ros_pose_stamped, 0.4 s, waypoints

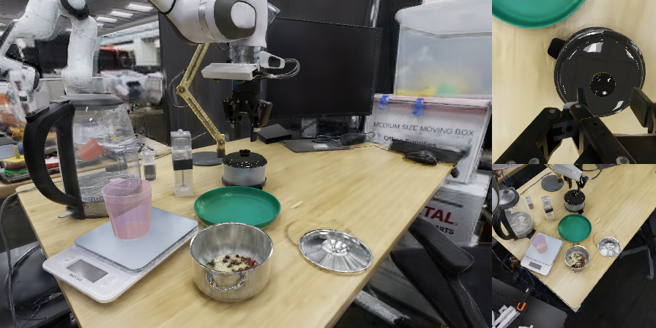R 755 -116 132, 0 1 -100, 12 99 1, 49. Camera 142 -441 290, 84 44 -32, 47 -88 3
pose: {position: {x: 0.7552, y: -0.1164, z: 0.1319}, orientation: {x: 0.060, y: 0.998, z: 0.004, w: 0.001}}
gripper: {position: 0.0491}

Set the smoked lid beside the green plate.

pose: {position: {x: 0.7545, y: -0.1158, z: 0.0929}, orientation: {x: 0.058, y: 0.998, z: 0.000, w: 0.001}}
gripper: {position: 0.0490}
